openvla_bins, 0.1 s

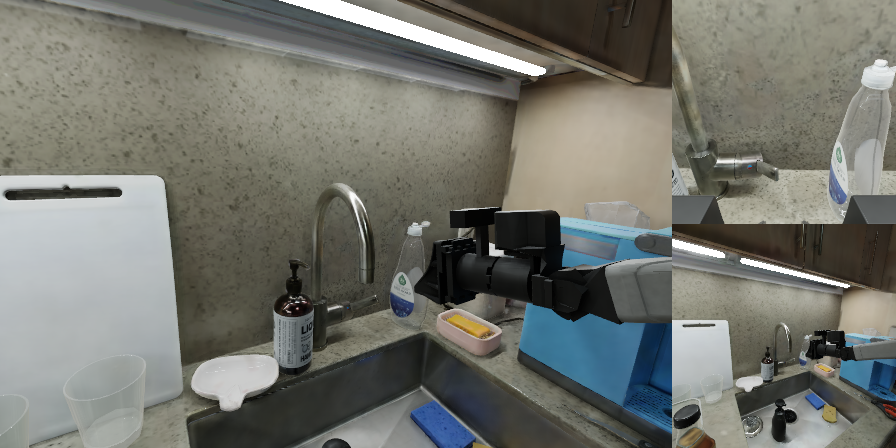R 163 118 565, -52 -1 85, 85 -8 52, 26. Camera 401, 4 -98 -22

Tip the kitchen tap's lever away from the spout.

128 128 128 128 128 128 90
